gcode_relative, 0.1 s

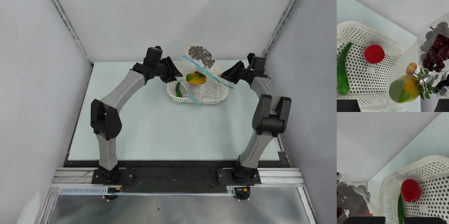R 492 -252 180, 67 62 -40, -9 -47 -88, 0. L 436 -25 235, 53 -62 -58, 2 -68 73, 31. Camera -177 1 955, 50 3 -87, 0 -100 -3

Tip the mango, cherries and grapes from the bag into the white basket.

T1 G91 G1 X14.9 Y-10.0 Z3.1 A0.9 B-2.1 C0.7 S0.0
T2 G91 G1 X10.7 Y-11.8 Z6.9 A2.3 B-3.6 C0.2 S0.0
